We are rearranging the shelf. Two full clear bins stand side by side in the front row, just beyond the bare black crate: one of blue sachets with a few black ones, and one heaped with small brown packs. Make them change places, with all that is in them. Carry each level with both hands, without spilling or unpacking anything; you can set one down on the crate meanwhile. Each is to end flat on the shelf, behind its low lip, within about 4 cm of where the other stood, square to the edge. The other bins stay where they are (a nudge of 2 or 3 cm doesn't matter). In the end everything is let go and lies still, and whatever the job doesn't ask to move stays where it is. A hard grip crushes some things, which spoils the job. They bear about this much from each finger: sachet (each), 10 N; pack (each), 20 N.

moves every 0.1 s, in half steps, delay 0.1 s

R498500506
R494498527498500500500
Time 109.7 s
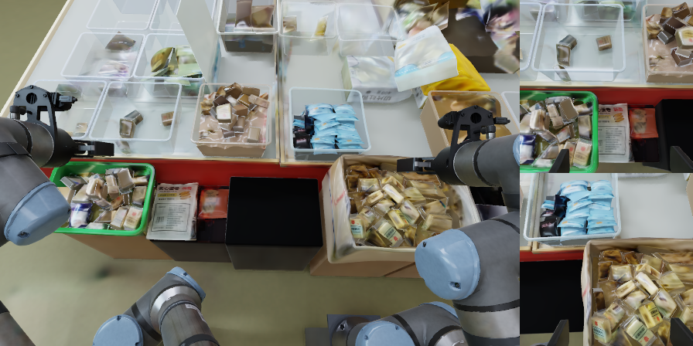C561 R592641333502589545600500495088 L406637341501587549600498500087

R490498557496500500500
R484500596494498502500
R481508636490498503500
R480522676488496505500
R483542712487496507500
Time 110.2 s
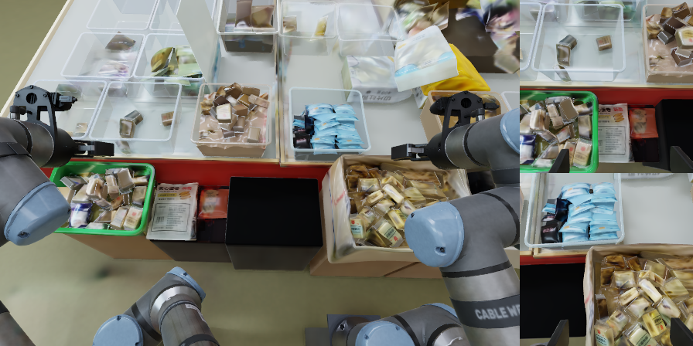C561 R591641343501590543600501496088 L406637341501587549600498500087

R491568743485496507500
R495560695489498507500
R507586710489498507500
R518614721489498509500
R516596675491498507500
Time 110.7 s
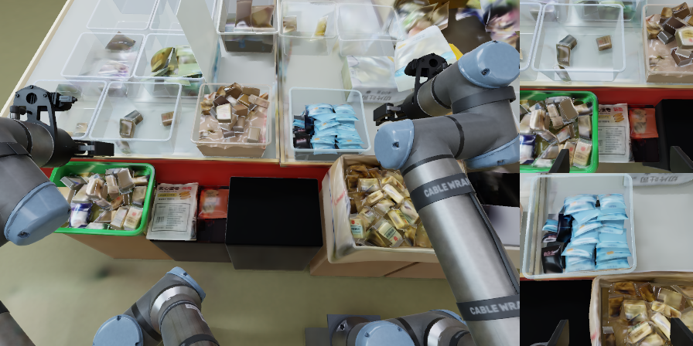C561 R589650374497593536600504497088 L406637341501587549600498500087

R527626692489498509500
R538654698489498509500
R533628658491498507500
R543654665491498509500
R551672658493498509500
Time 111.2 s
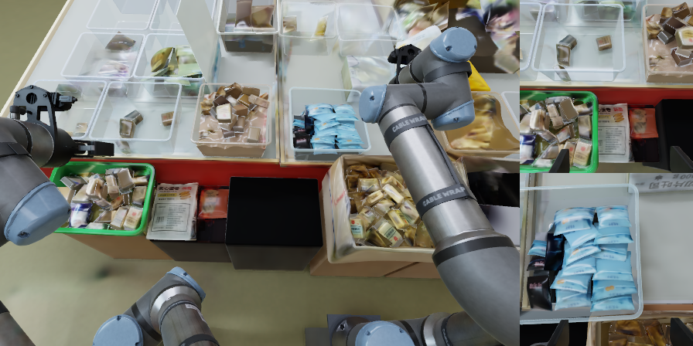C561 R593669403493595531600508498088 L406637341501587549600498500087

R559688656493498509500
R559690642493498509500
R555670618495498508500
R543632585494500506500
R528588554
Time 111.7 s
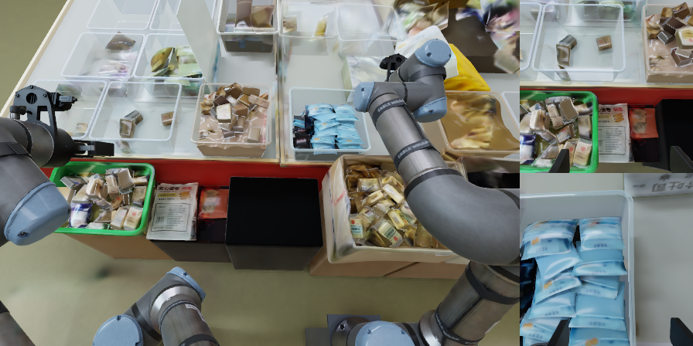C561 R600694424488596527599512498088 L406637341501587549600498500087

R518552531
R509528517
R505514510
R502506506
R502504504
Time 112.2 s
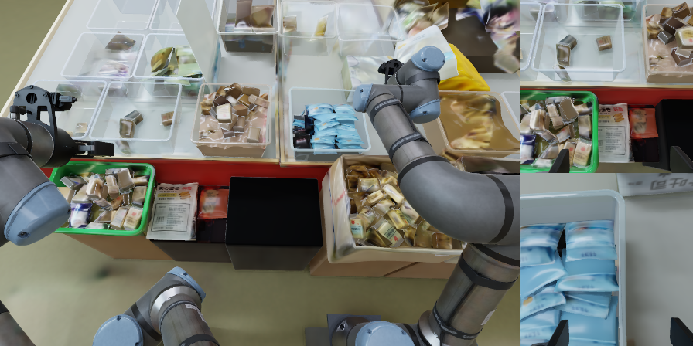C561 R603703429487596526599514498088 L406637341501587549600498500087

hold
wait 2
L500498504
L501494518498500498500
L503490540496502496500
L506484570493502492500
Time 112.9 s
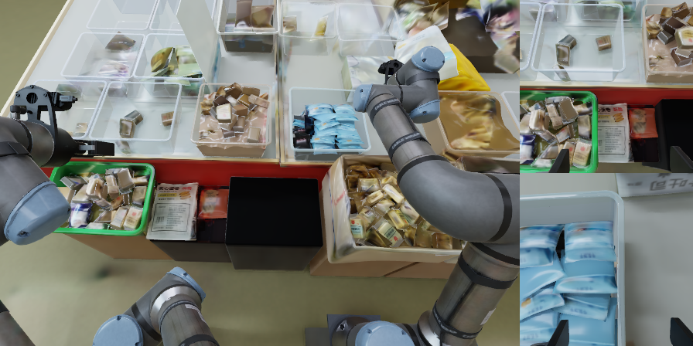C561 R604703430487596526599514498088 L407637341502587549600498500087

L512482603491502491500
L525484640489502489500
L544492677487502489500
L569508711487504487500
L603528741485504489500
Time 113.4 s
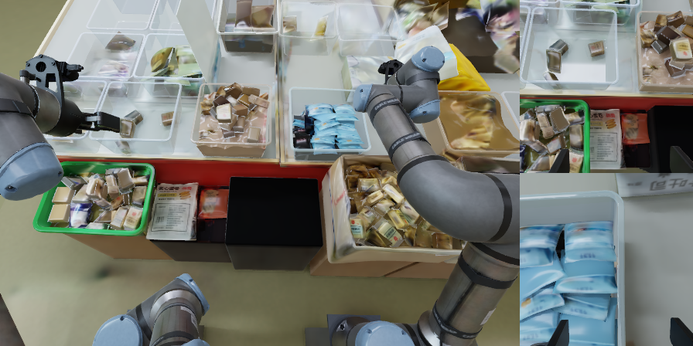C561 R604703430487596526599514498088 L409634358506589545600493499087

L590528694487502491500
L625550709487502493500
L664574720485502493500
L640564675490502495500
L686592692488502495500
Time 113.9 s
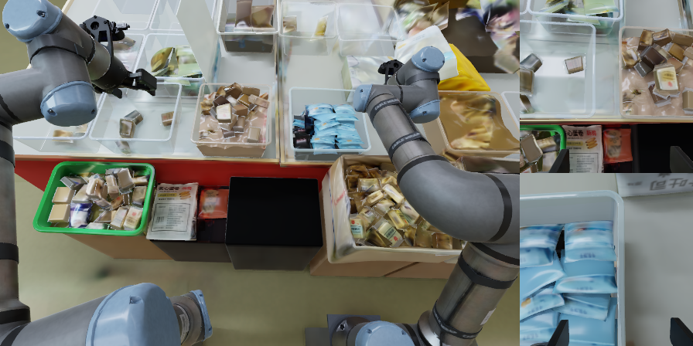C561 R604703430487596526599514498088 L425640390512592538599488499087

L645572639492502497500
L695602653490502497500
L653580612492502499500
L709612626492502499500
L664590593494500498500
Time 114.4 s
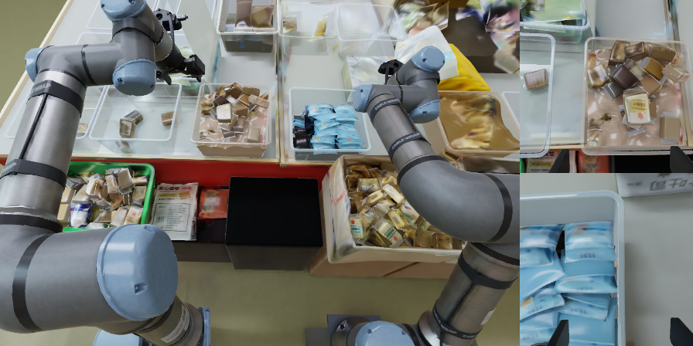C561 R604703430487596526599514498088 L450652413514593533599486498087

L721622601492500499500
L672598575
L725628574494500500500
L675600552
L719630549494502500500
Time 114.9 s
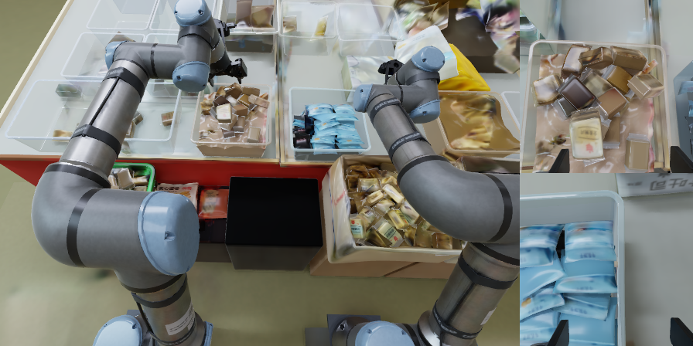C561 R604703430487596526599514498088 L478668427514594529599485498087

L746650539
L703624526
L716634515496500500500
L705630502
L688622493496500502500
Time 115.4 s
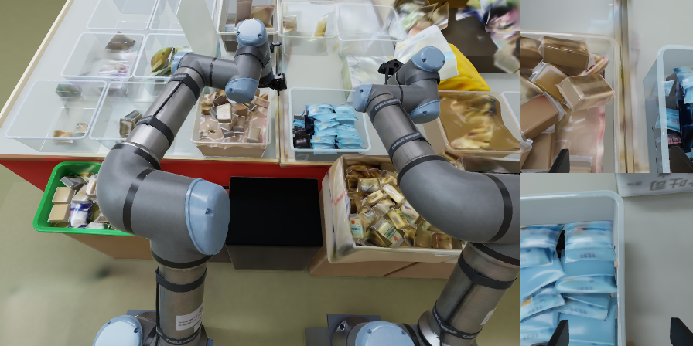C561 R604703430487596526599514498088 L510687432514595527599485498087

L652600490
L604568492
L562542495
L532522497
L516512499
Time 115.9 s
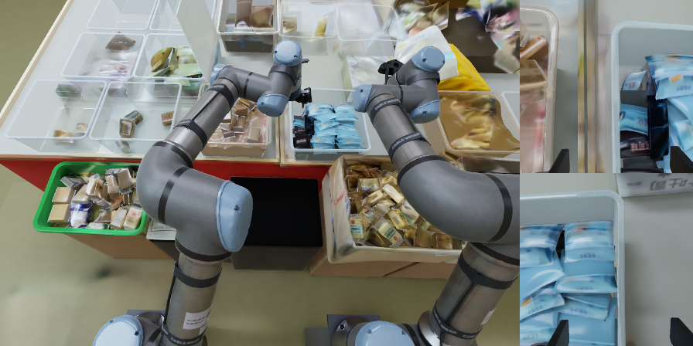C561 R604703430487596526599514498088 L531701431514596526599486498087

L508506499
L504502500
hold
hold
hold
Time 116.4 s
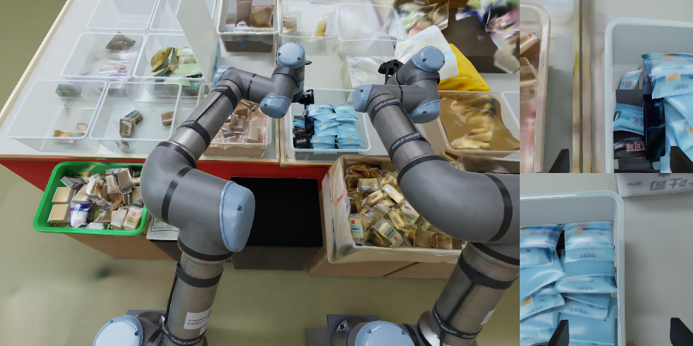C561 R604703430487596526599514498088 L533702431514596526599486498087

hold
R498512502500500500460 L496510502500500500460
R498522502500500500460 L496522504500500500460
R498534504500500500460 L496532506500500500460
R498542504 L496542506
R498544504500500500460 L498542506500502500462
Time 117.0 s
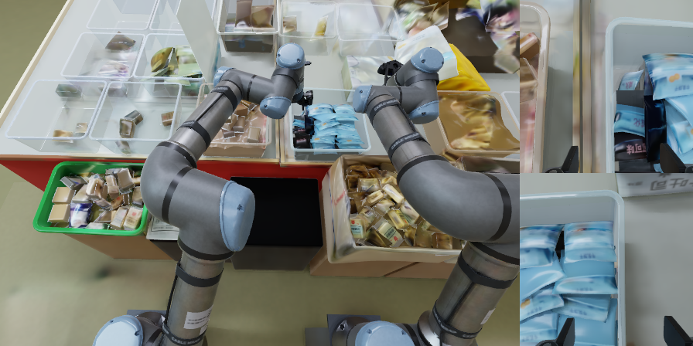C561 R603705430487596526599514498071 L532703431514596526599486498066

R498542504500500500472 L498542506500502500477
R498540504500500500487 L498538506500502500489
R498534502500500500489 L498534504500500500489
R498532502500500500493 L498530504
R498530502 L498528502
